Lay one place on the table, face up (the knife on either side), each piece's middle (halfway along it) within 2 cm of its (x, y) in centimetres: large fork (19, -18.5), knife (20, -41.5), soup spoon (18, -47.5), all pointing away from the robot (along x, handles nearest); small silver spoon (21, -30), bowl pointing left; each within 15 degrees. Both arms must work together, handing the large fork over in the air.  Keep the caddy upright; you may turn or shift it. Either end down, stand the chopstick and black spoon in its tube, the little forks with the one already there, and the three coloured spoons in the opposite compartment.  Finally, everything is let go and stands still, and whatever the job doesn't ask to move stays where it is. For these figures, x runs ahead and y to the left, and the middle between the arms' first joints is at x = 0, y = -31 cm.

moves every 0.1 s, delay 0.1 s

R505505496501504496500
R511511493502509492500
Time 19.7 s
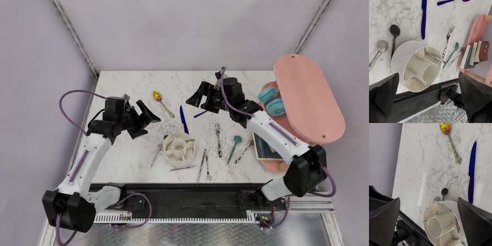C561 R512679372438545564571567521087 L466688354547570554568432528086

R519522476502513485500
R527526461503515480500
R533527447504516476500
R537529443505517474500
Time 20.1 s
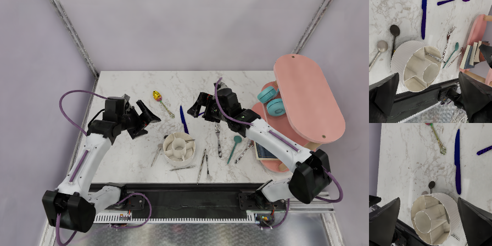C561 R515688363450554568581556515087 L466688354547570554568432528086

R539533443504518475485
R540538443503520477485
R539540446504520479476
R538540448506520481486
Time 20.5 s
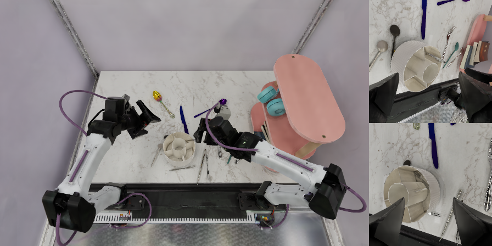C561 R521699342469562572593535510070 L466688354547570554568432528086

R530543454508518483477
R525545459509516485486
R517549466507513486478
R512553471505510486487
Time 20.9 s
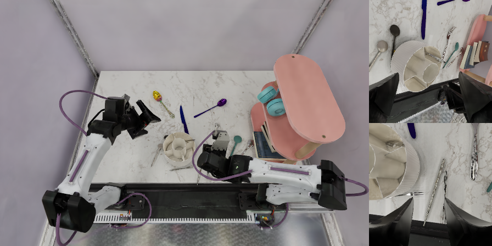C561 R525713323485564576598519504044 L466688354547570554568432528086

R511547482506508486487
R512539489507505486495
R511525498508504490500
R510516503507503494500
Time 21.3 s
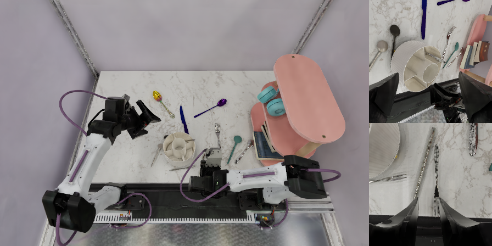C561 R526730314497565576600503502030 L466688354547570554568432528086

R508505506507503497500
R506499507507503499500
R505497506506502499500
R505496506506502498500
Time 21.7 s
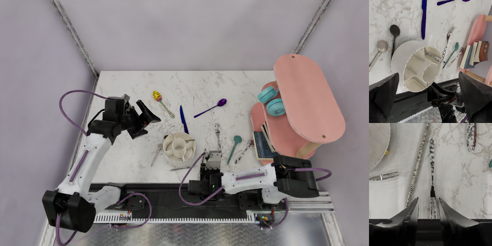C561 R527734314500564577600500500030 L466688354547570554568432528086

R506496506506501498500
R506496506506501497500
R506497505505501497500
R506498503503501497500
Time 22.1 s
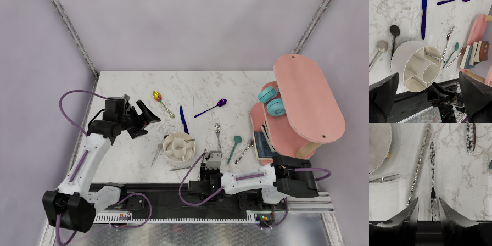C561 R527733315500562579600501499030 L466688354547570554568432528086

R505499502
R503499501
hold
hold
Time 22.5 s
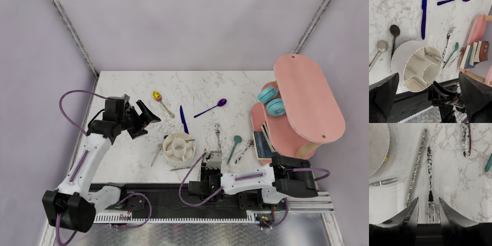C561 R528733315501560580600499499030 L466688354547570554568432528086

hold
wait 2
R499505499499499501500
R499510499
R500513499
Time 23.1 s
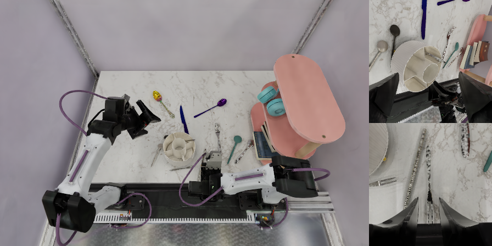C561 R528733315502560580600499499030 L466688354547570554568432528086

R501516499
R499514499
R498511499
R497509499
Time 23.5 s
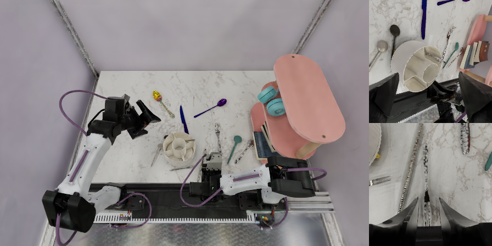C561 R529737315502560580600498499030 L466688354547570554568432528086

R498509499
R499509499
R499509499
R499507499
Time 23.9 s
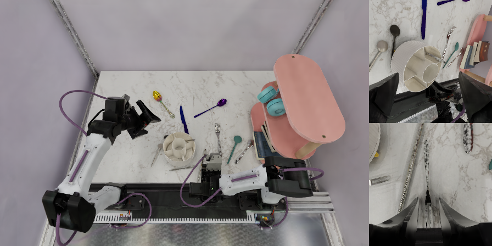C561 R529738315502560580600499499030 L466688354547570554568432528086

R499505499
R499504499
R499504499
R499504499
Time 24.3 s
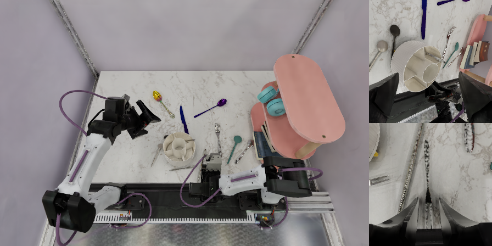C561 R528739315502560580600499499030 L466688354547570554568432528086

R500504499
R500504498499499500470
R500504498499499500470
R499504497498499500481
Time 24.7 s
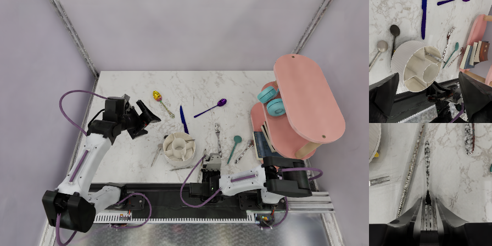C561 R529739316501558581600498500014 L466688354547570554568432528086

R499504497497500501492
R499504497497500500492
R499504496497500501492
R505496496497500498492
R511489495497500494492
R510477494492501495492
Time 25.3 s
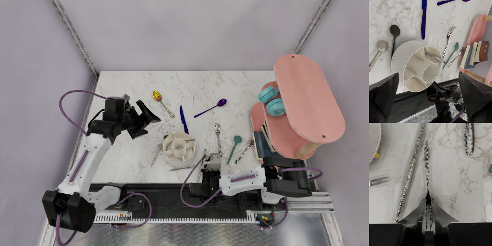C561 R529739316501558581600498500008 L466688354547570554568432528086

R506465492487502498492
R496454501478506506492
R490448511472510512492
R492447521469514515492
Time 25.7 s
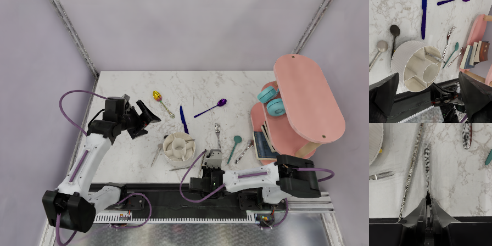C561 R528732315502570571600501496008 L466688354547570554568432528086

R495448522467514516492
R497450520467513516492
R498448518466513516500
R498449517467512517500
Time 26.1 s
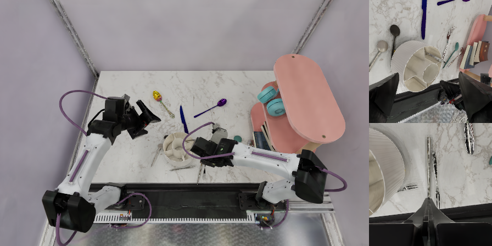C561 R524716326498589546595516473000 L466688354547570554568432528086

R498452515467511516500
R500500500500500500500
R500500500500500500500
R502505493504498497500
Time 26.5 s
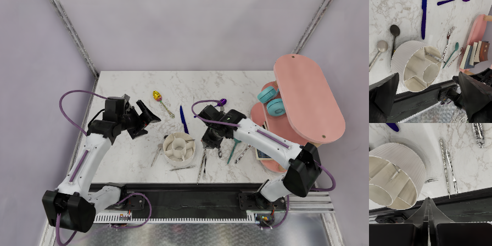C561 R523709333491596527589520459000 L466688354547570554568432528086

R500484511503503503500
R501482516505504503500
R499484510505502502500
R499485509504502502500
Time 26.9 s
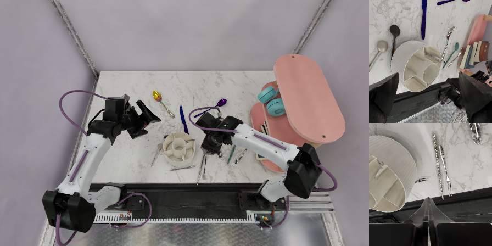C561 R523711331492596526590518460000 L466688354547570554568432528086

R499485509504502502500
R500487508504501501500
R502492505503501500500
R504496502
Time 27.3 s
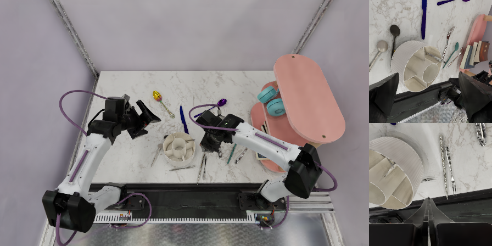C561 R522708333489595528589522460000 L466688354547570554568432528086

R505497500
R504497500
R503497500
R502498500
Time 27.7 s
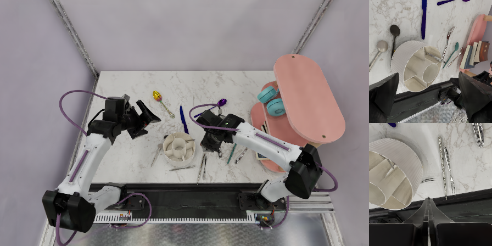C561 R523708333491595529589521460000 L466689354547570554568432528086

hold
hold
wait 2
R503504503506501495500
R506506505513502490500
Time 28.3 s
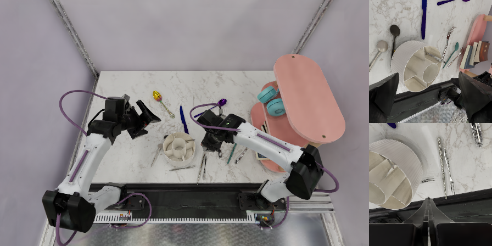C561 R523707333491595530589521460000 L466689354547570554568432528086

R505511501523502486500
R503516495530501483500
R501523487534499482514
R500524487537498483508
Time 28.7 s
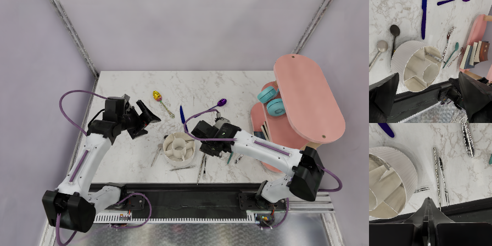C561 R524710331502588547593516466000 L466689354547570554568432528086

R500526488535497485511
R501527489533496487500
R503530490526495488511
R506533489520494488508
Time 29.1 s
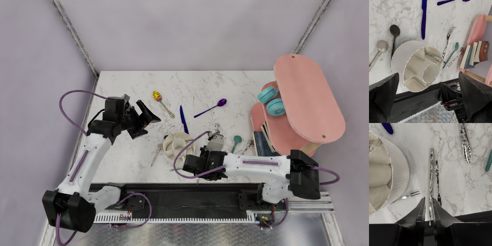C561 R523718323508570571597510479012 L466689354547570554568432528086

R506529493513496491507
R505526497510498494500
R504518501507500497500
R505512502505500497500
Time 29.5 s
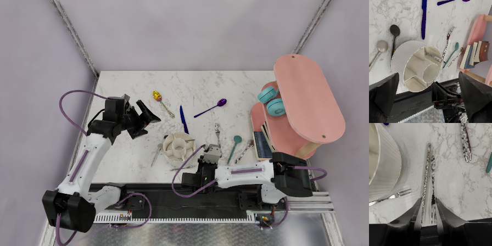C561 R523726319509561579599505485019 L466689354547570554568432528086

R505508501504500497500
R505507501503500497500
R506508500503500497500
R506508500503500496500
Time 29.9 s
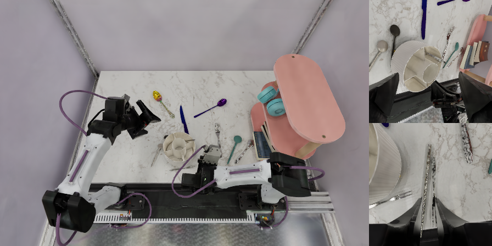C561 R523727320509559580599506484019 L466689354547570554568432528086

R506508500502500496500
R505505500502500497500
R503502500
hold
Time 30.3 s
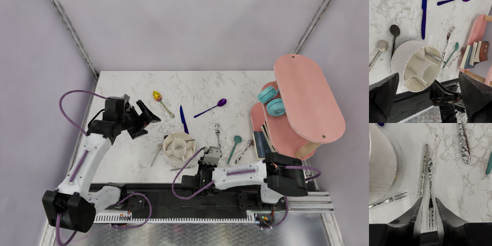C561 R524729320511557581599503484019 L466689354547570554568432528086

hold
hold
hold
R499504494498498498505
R499508489496497497505
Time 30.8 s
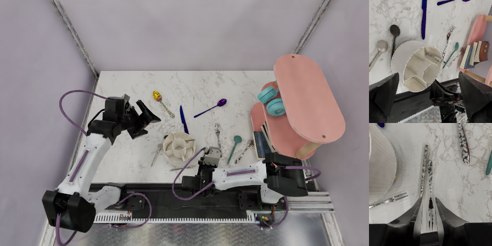C561 R524729320511557582599504485020 L466689354547570554568432528086

R498511485496496496500
R499512485495496496500
R500509488495498497500
R501506492495499498500
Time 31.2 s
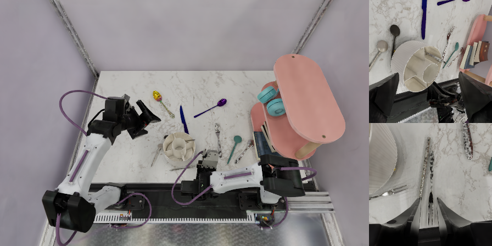C561 R523731317509557582599501489024 L466689354547570554568432528086

R502504494495500499500
R502504495495500499500
R502504495495500499500
R502504495495500499500
R502503496496500499500
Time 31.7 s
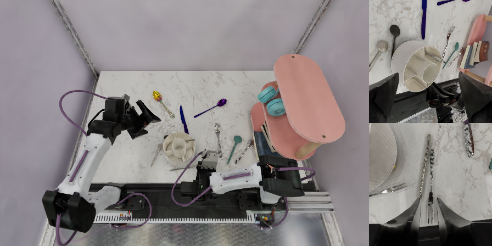C561 R523732316509558581599500489024 L466689354547570554568432528086

R502502497
R502500498
hold
hold
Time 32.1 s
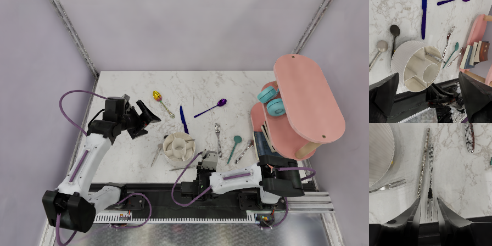C561 R523733315509560579599500489024 L466689354547570554568432528086

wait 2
R499498501
R499498501
hold
R499499501
R499499501
R498502501501502501500
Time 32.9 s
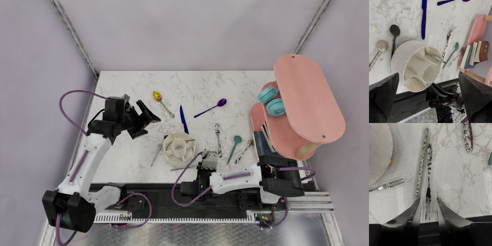C561 R524733315510560579599498489024 L466689354547570554568432528086

R498505501501504501500
R498507502501505501500
R498509502501505501500
R497511502501504501500
R496511502501503502500
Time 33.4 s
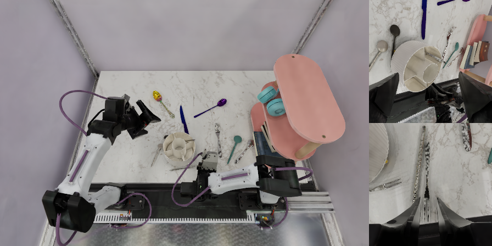C561 R525734315512560579599497488024 L466689354547570554568432528086

R495511502501503503500
R495511502501503503500
R496511502501503503500
R498512501501502502500
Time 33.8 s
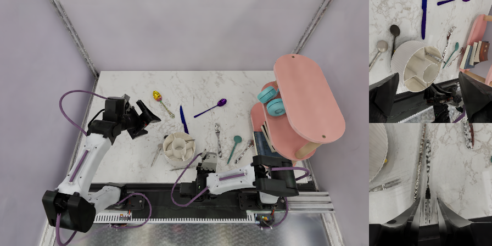C561 R524736315512560579599498487024 L466689354547570554568432528086

R498512501
R499512501
R500510501
R500509501
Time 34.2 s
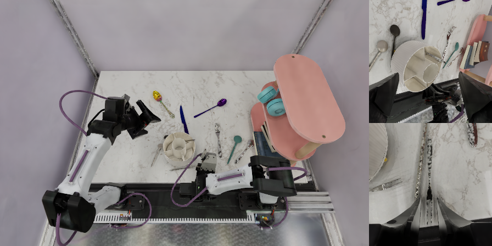C561 R523737315512560579599498487024 L466689354547570554568432528086

R500507501
R500507501
R500507501
R501506501
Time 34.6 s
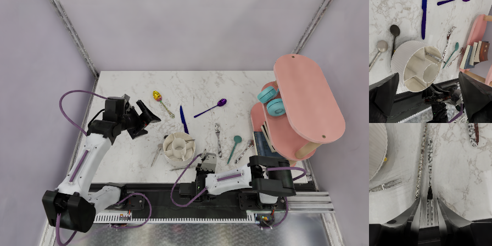C561 R523738315512560579599499486024 L466689354547570554568432528086

R500503501501502501475
R500502501500501501475
R500502501500501500484
R500502500499500500492
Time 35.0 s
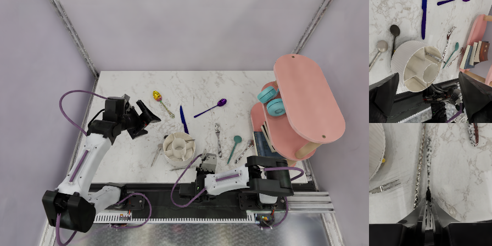C561 R523739315512559580599499485008 L466689354547570554568432528086

R501502500499500500492
R501502500499500500492
R507493499499500496492
R512484499499500493492
R511470495493502496492
R508457492487504499492
R496442492477508510492
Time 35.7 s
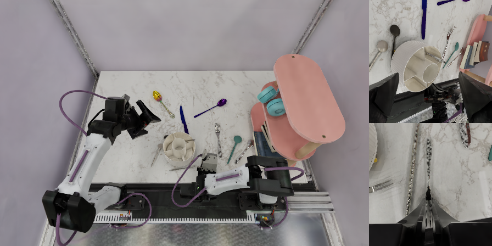C561 R526737315516561578599494484008 L466689354547570554568432528086

R489435493469511517492
R491434495464512519492
R493436494461511519492
R495438491461509519492
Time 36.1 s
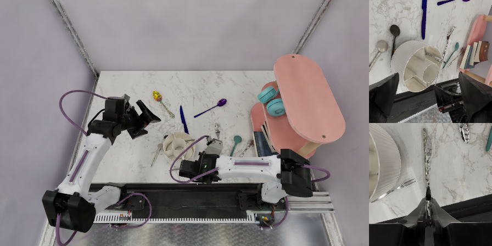C561 R521719318512581558594509468008 L466689354547570554568432528086

R495437489460508521492
R493435488461508523492
R492432489462508525492
R489432491463507526492
